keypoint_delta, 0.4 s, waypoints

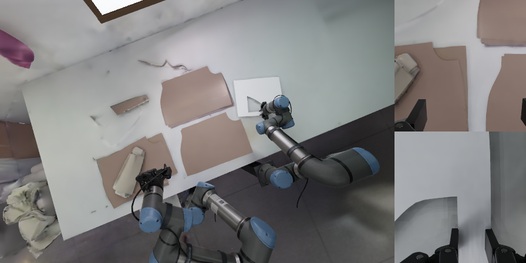R 504 1209 250, 0 100 0, 9 0 -100, 26. L -205 813 -122, -17 88 44, 93 -1 37, 88. Camera 1238, 0 100 8, 100 0 0

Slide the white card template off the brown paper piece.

R506501502504500474497500526
